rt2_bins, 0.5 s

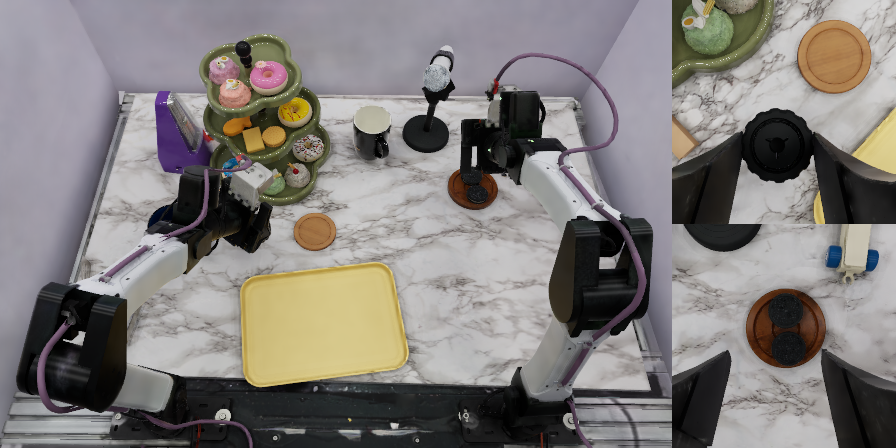R 477 -276 131, 71 4 -71, 5 -100 0, 75. L 348 176 92, 62 -49 -61, -62 -78 0, 56. Camera -165 16 955, 51 0 -86, 1 -100 0

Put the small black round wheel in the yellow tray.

0 128 128 128 128 128 128 33 92 105 126 127 128 98 208
